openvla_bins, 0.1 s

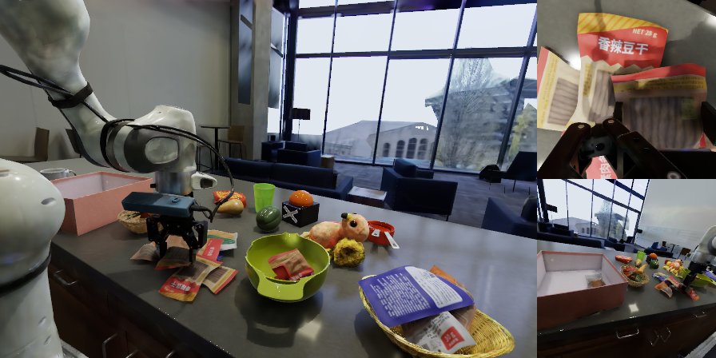R -215 188 620, -5 98 21, -98 -9 16, 71. Camera 382, 4 -97 -23

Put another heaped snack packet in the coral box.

129 115 125 128 128 128 202
